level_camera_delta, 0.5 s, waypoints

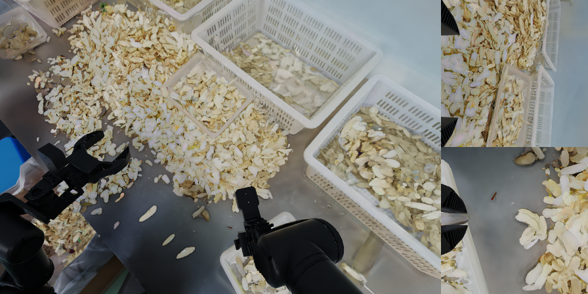R 80 741 30, -5 99 12, 97 2 25, 15. L -294 629 292, 49 29 82, 86 -2 -51, 94. Camera 815, 0 92 39, 100 0 0

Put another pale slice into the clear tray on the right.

R579512495490504496498
